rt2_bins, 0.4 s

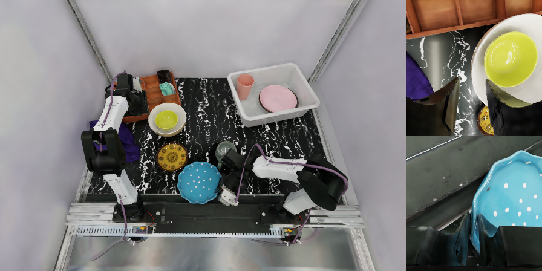R 84 -30 39, -45 58 -68, 43 81 40, 11. L 430 308 142, 53 -10 -84, 11 -98 19, 32. Camera -186 23 975, 51 1 -86, 1 -100 -1

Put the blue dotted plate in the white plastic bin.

0 128 128 153 128 129 128 255 128 128 128 128 128 128 159
